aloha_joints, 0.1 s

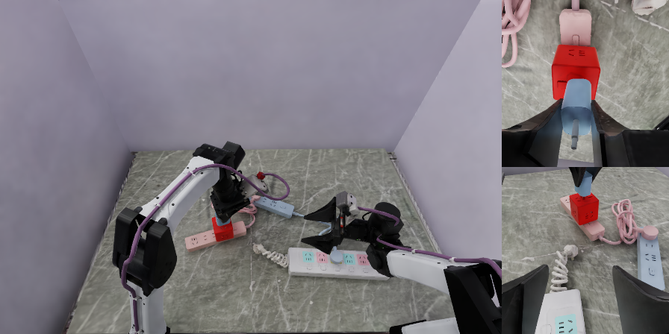R joints 10 84 26 53 -67 -3, 281 -98 160, 22 97 -3, 97 -22 -2, 70. L joints -25 113 105 -76 9 43, 337 140 137, 3 -19 -98, -94 -35 4, 27. Camera -74 60 823, 66 0 -75, 0 -100 0
[-0.440, 1.974, 1.828, -1.325, 0.163, 0.753, 0.31, 0.171, 1.465, 0.456, 0.923, -1.168, -0.060, 0.79]

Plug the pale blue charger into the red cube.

[-0.440, 1.932, 1.790, -1.298, 0.143, 0.786, 0.00, 0.171, 1.465, 0.456, 0.923, -1.168, -0.060, 0.79]
